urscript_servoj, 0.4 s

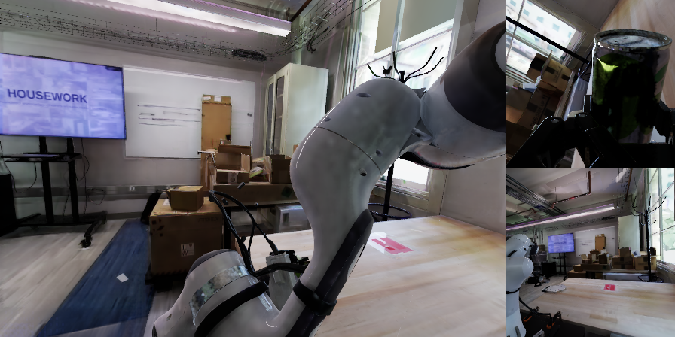R joints 34 54 26 -96 -73 62 33, 458 246 170, 36 -93 -7, -52 -14 -84, 54. Camera 68 525 488, 94 -31 -15, -31 -95 4
servoj([0.6008, 0.9501, 0.4495, -1.6669, -1.2784, 1.0848, 0.5780])
rq_move(96)

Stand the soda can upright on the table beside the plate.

servoj([0.5345, 0.9824, 0.5258, -1.6667, -1.1565, 1.0576, -0.1444])
rq_move(212)
